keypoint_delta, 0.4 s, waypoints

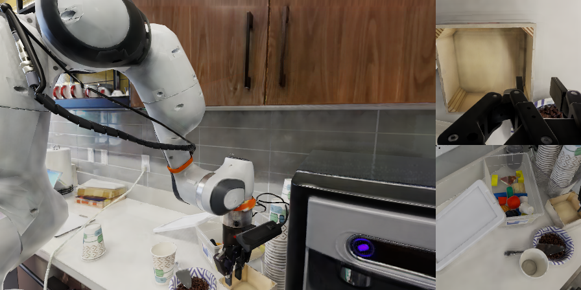R 53 437 566, 0 100 0, -75 0 -66, 34. Camera 548, 0 11 99, 100 -2 0

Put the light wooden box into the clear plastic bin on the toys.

R501502501503500503497501497
